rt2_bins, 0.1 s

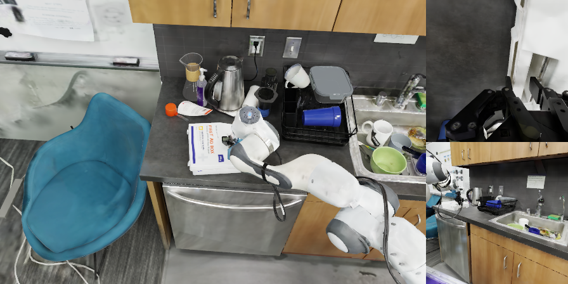R 792 370 52, 36 -1 -93, 12 99 4, 32. Camera -56 654 1208, 60 -13 -79, -21 -98 0

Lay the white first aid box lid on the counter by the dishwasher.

0 128 128 128 128 128 128 172
